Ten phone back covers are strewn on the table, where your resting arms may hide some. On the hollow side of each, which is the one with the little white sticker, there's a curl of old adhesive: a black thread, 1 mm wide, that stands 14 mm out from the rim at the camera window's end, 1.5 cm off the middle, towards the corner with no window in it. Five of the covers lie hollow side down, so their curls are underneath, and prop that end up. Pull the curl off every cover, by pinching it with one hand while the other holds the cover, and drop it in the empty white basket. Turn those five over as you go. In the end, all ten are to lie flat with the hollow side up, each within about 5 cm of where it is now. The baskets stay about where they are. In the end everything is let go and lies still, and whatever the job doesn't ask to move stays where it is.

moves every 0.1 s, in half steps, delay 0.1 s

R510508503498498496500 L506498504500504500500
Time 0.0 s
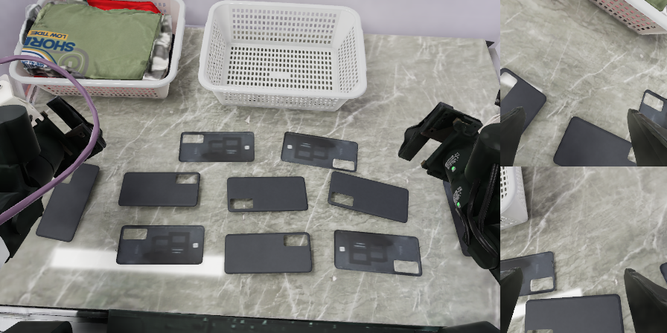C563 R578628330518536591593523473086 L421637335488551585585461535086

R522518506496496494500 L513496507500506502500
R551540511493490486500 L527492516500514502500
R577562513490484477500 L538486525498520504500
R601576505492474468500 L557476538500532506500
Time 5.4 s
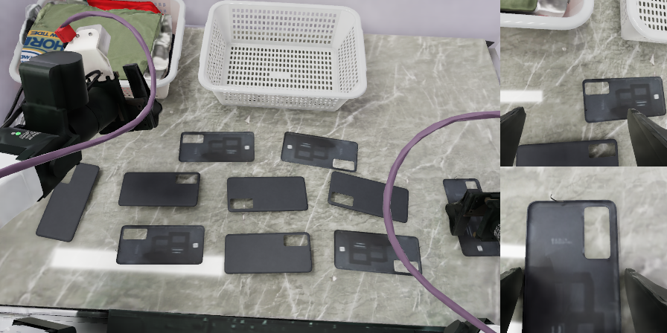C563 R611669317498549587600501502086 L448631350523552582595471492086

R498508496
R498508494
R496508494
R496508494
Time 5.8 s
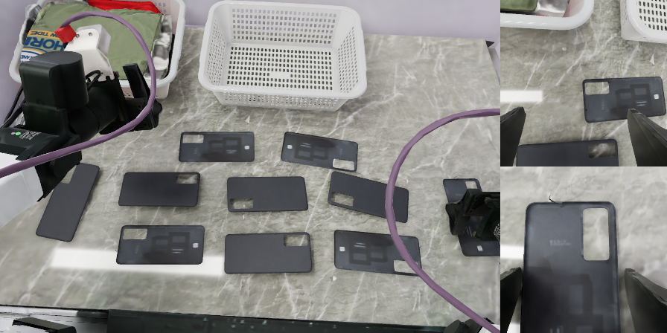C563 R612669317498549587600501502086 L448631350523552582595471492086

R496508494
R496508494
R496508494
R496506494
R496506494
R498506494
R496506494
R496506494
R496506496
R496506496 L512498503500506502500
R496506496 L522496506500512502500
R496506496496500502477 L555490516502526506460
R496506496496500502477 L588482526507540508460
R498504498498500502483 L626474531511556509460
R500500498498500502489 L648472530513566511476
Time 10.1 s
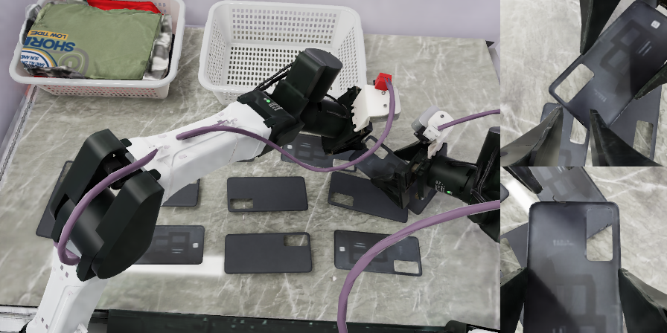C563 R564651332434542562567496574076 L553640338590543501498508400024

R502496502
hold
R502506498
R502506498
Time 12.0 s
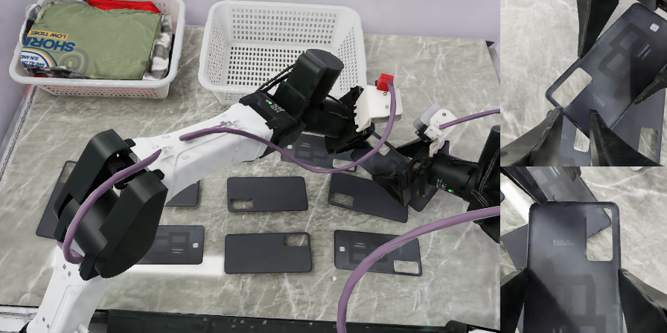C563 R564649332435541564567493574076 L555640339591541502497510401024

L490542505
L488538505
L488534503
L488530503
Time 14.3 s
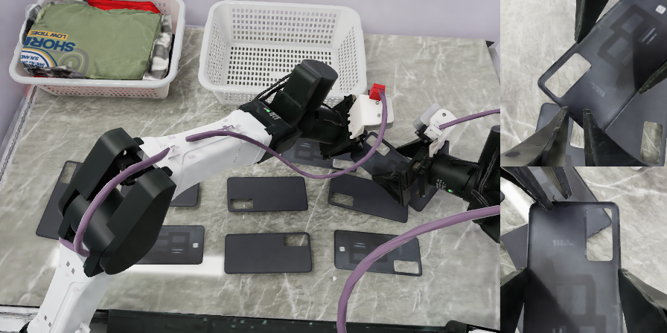C563 R564649332435541563567493574076 L553646339591542501497509400008

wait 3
L500496500
L500496500
L504484500504500498499
L506474500506502494499
L512454499507504489499
L516434499511504485499
L520414499515506481499
L522394499516508477499
L513380507518508475499
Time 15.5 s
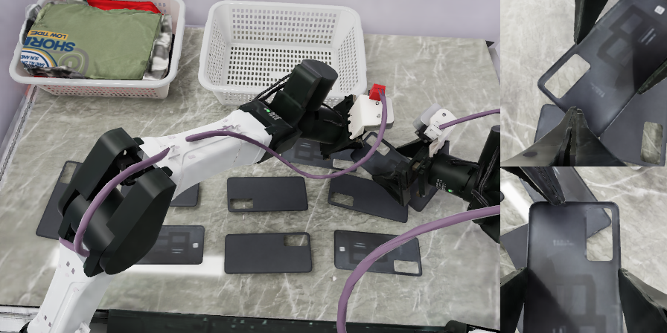C563 R564649332435541564567493574076 L554646339591542501497510401001

L505368516520508475499
L497364520520508475499
L497362520518508475499
R502504498 L494366522518506477499
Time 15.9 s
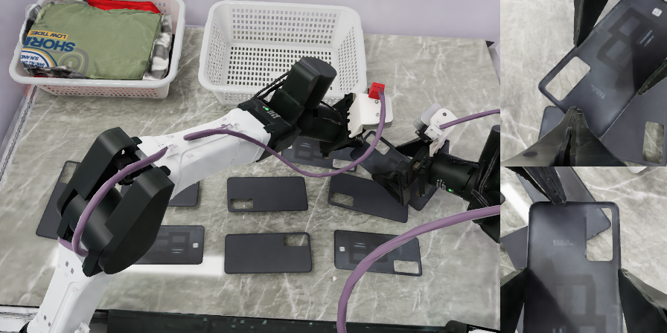C563 R564649333434540564567492574076 L553644339592540500495511401001

R504508496 L492370525519504479499
R502504500 L491396519515502483499
R502500502 L491422513509502487499
L491438509505504490499
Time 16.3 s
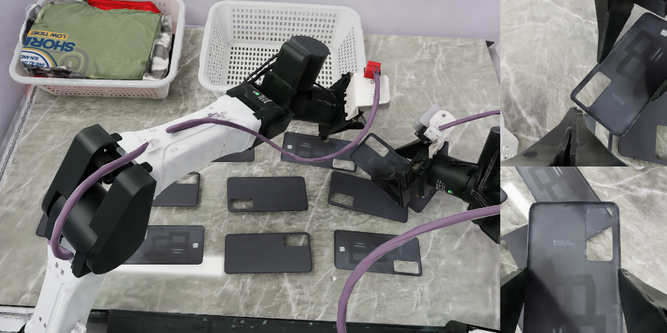C563 R564650332434541563567494574076 L552634343594534501495517402001

L489438511505504492499
L491440511505502492499
R500496502 L494440506505502492499
L498444502505502492499
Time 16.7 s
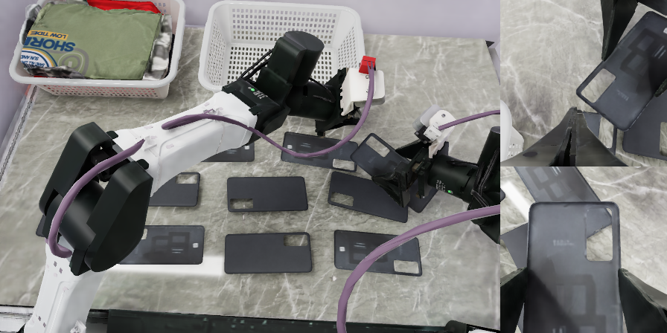C563 R564650332435541563567494574076 L551633344594534501495517402001

R500496502 L500444498506502494499
L500444500506502494499
L500446500506502494499
L498448498504502494499
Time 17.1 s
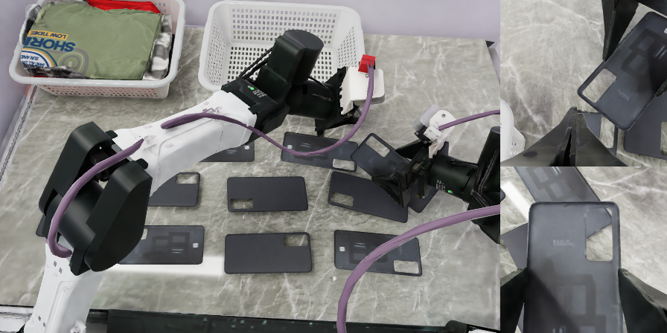C563 R564650332435541563567494574076 L551632344594533501495518402001

L498460498504502494499
L498480498
hold
L500514502
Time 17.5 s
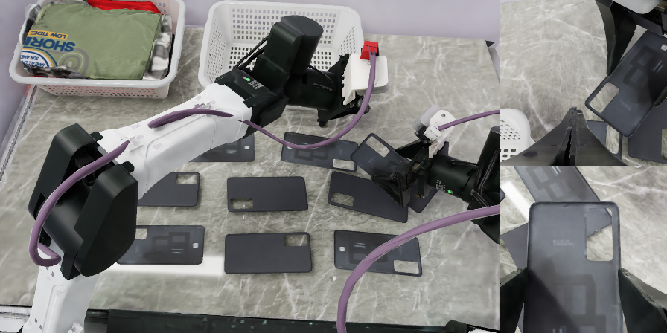C563 R564650332435541563567494574076 L551624344596529500494521402001

L500518504
L500516502
L500516502
L500516502
L500516502
L500516502
L500514502
L500514502
R514496505502506500490 L497516510496494504499
R531494508504512500490 L491516521494488504499
R569492511508528499490 L477518550488472507499
R601492515510542497490 L463520577483458509499
R637496507512560497490 L445518606479440511499
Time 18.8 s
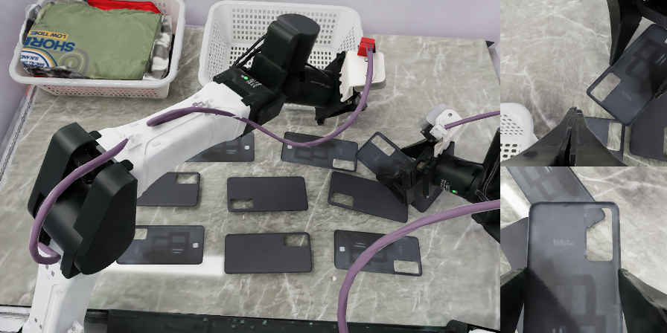C563 R569650333438541567572494569076 L549625347595530504498519402001

R654506494512568495490 L430516625477428512499
R661514473510576497490 L419512630475420510499
R664518463510578497490 L410510628474418508499
R645522452506574498490 L402512621474416506499
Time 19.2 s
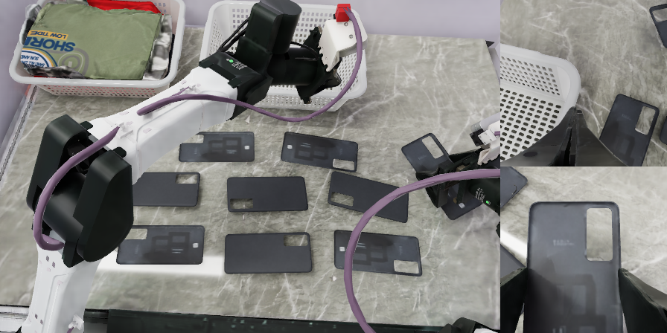C563 R591652331464539585591493542076 L539626363589536529527510404001

R633526447504568498490 L394514617474414504499
R595536453498554502490 L387520610476414502499
R569544459494542504490 L385522606478414501499
R534558470489526511490 L396536595478422501499
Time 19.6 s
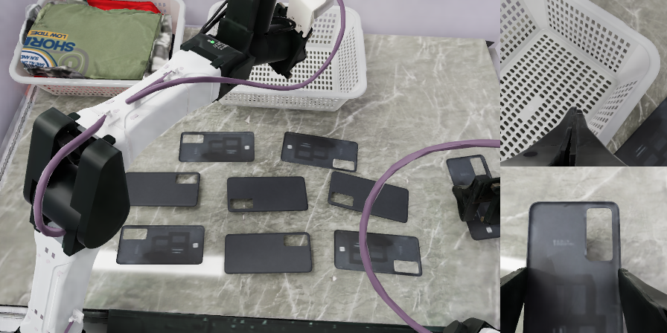C563 R610657322492540591599495511076 L524627380573541555560501420001

R514570475485516515490 L412550584478430503499
R502564478485510513490 L440574568478448507499
R499554480487508511490 L464594555479462511499
R499534484492506505490 L484592535481476513499
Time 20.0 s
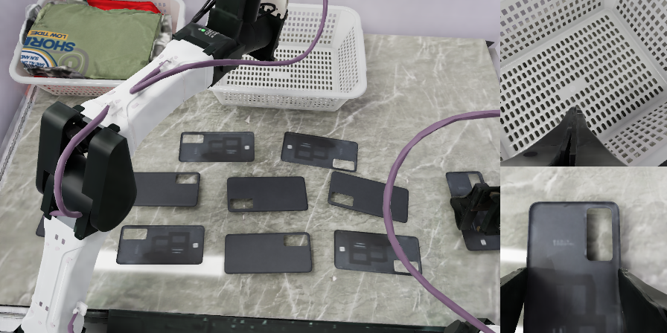C563 R611666319494547588600504505076 L512634392554548569580495441001

R503524488494506502490 L494584522483484513499
R503516490496506500490 L493552511489488509540
R503514490498506500490 L492522507494490506540
R505512490498506500490 L494500504500492502540
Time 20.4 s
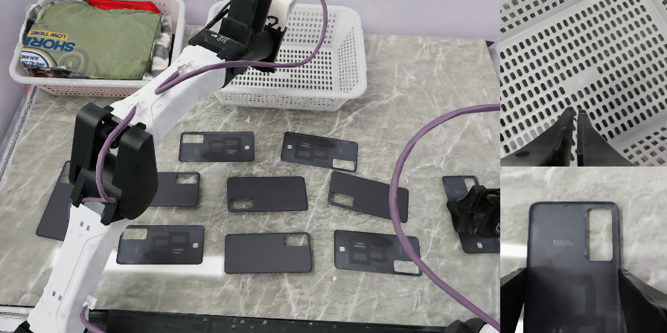C563 R611668319493549587600506505076 L511648395547557567584494446022

R503512490 L496490506502494502520
R503512490 L497492508502494502516
R503512490 L497492508502494502508
R503512490 L496494506502494502500
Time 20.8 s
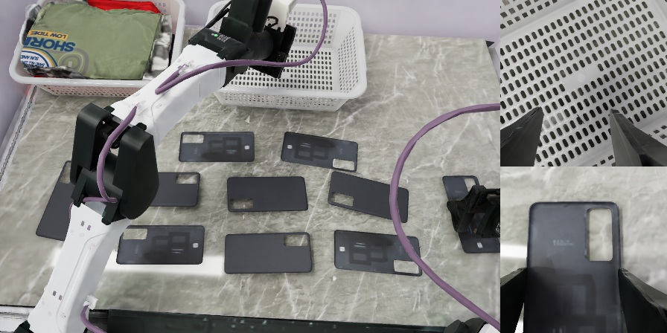C563 R611668319493548587600506504076 L511648395547558567584494446057

R503512490 L494500504502494502500
R503512490 L494502504502494502500
R499512492 L496502502
R495510492
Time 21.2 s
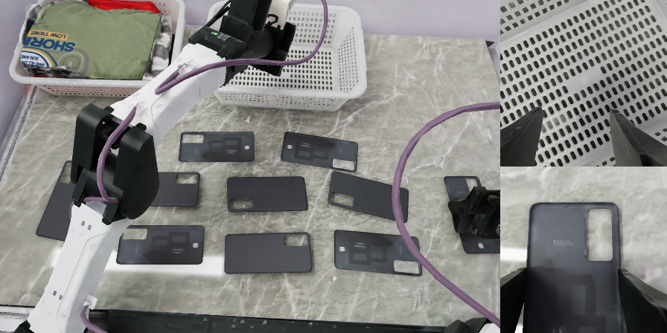C563 R612668319495547588600504503076 L511647396546557568585494448057

R493510492
R494510494
R494510494
R494510494
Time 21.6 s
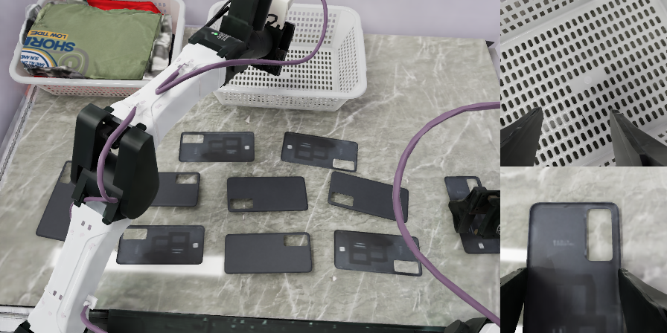C563 R612668319495547588600504503076 L510647396544558569586495449057

R494510494
R496510494 L502496502
R495510492 L502492502
R495510492 L502492502
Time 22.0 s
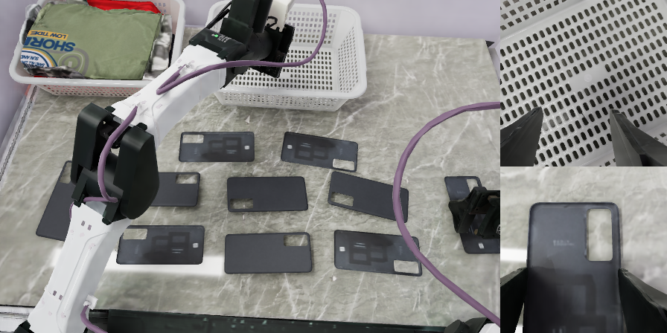C563 R612668319495547588600504503076 L510648396544558569586495449057

R496508494 L502494500
R496508494 L502494500
R498508494 L502496500
R498506494 L500496500
R498506494 L500496500
R498506496 L500496500
R498506496 L502496498
R498506496 L502496498
R498506494 L500496500
R498506494 L500496500
R498506496 L500496500
R498506496 L500496500
R498506496
R498506494 L498484498
R498506496 L498474494504500498500
R498506496496500502514 L497444484510500495500
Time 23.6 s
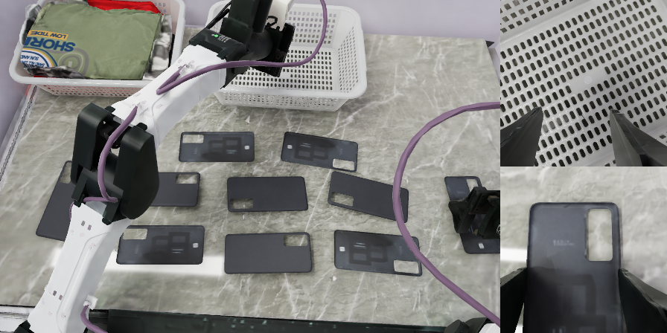C563 R612669318495547588600504503076 L510648396544557569586495449057

R498506496496500502512 L496416474513502491500
R498502496498500500510 L515384457521508487528
R498498498 L537358451529516480528
R502482502504500496500 L577372431531528480520
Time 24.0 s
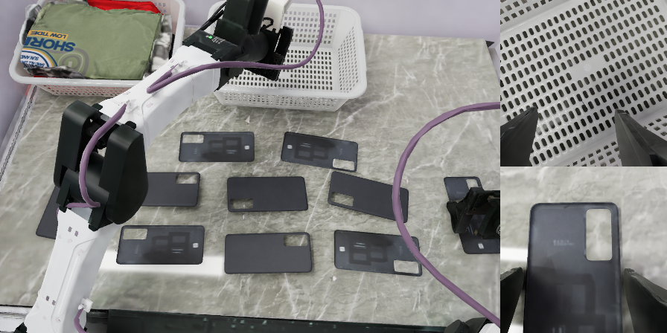C563 R612669318496548588600503503085 L508644392545557569586495449074

R507464508509500491500 L614400410529540480500
R511436515519500483500 L641442386523552484500
R514408525528496476500 L648470374519558487500
R512386535532488468500 L639484366519560489500
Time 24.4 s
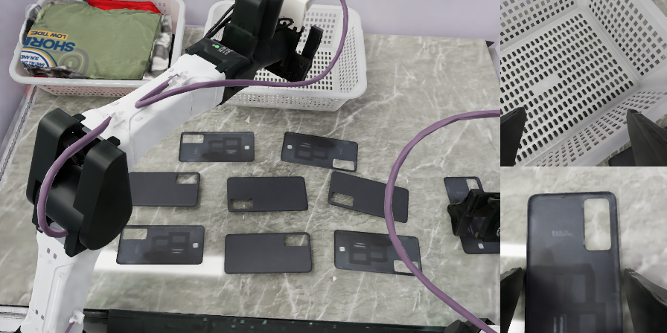C563 R612669316499551586600503500085 L522631380560545566576494435085

R514366551535478460500 L627480365521558487500
R504370554527464456500 L615478358523558486500
R494378557519454455500 L608474352523560484500
R479392548511444457500 L598482347521560485500
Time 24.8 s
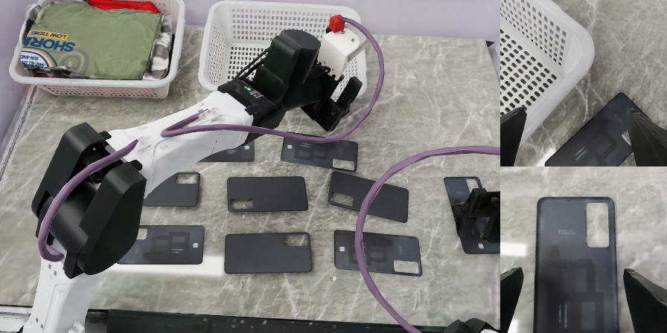C563 R611662315499551586600496504085 L541637359576542549556495418085

R460410535503438462500 L589490342521560485500
R443428516500432470500 L575506339519560487500
R432436507498428476500 L565516335517560487500
R425440493499426482500 L551522332515558489500
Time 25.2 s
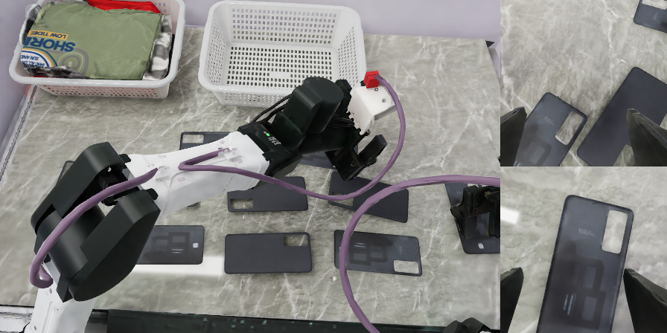C563 R606658314486562577596489527085 L553642336588538529532497405085

R419440485499426488500 L541524331513558489500
R414438476500426494500 L527526338513554489500
R410436468502426500500 L518528346511552489500
R414438468504430506500 L508534375507544491500
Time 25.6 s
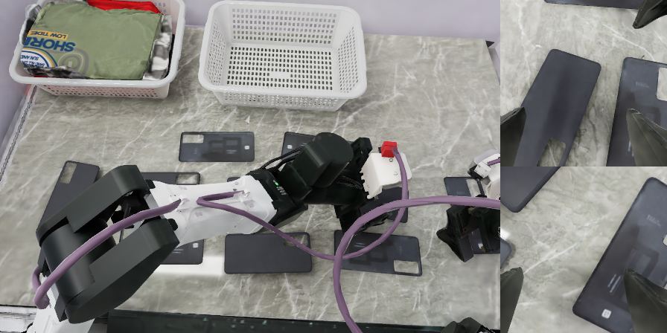C563 R594659305465574557584497554085 L558652312592538506508498400085

R416440468509434509500 L503536402506536494500
R433456485515444511500 L502536438504526496500
R448472502523456510500 L499548460502518502500
R470492528530470506500 L498552472500512504500
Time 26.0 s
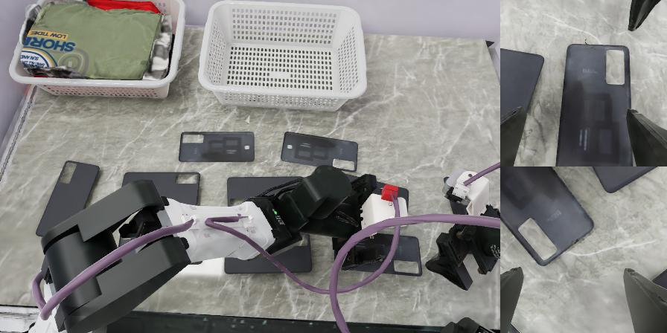C563 R582658293448578535566511574085 L558657299593536494494498400085

R483510543534480504500 L496562476499510508500
R489514551534486504500 L494558474497510508500
R498508562538490501500 L496546476498510506500
R507488574542492499500 L496534476498510504500
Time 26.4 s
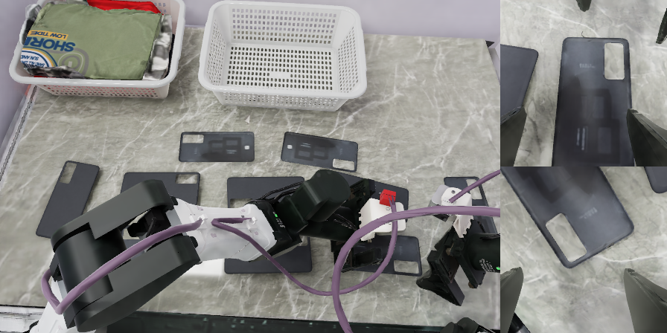C563 R578663288443578527560517578085 L558661299592538493493498400085

R507478576544492499500 L496530476498510504500
R507472574542492499500 L496530476498510504500
R505472572540492499500 L496532476498508504500
R505472570540494501500 L497530480498508504500
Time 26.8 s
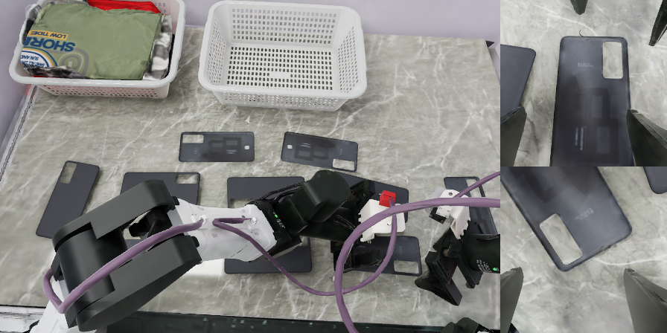C563 R579665289443578528560516579085 L558662298592538491492498400085

R503472568540494501500 L497522484498506504500
R504472564536494502500 L499508492
R504474556532496500500
R503476546526498500500 L500496502
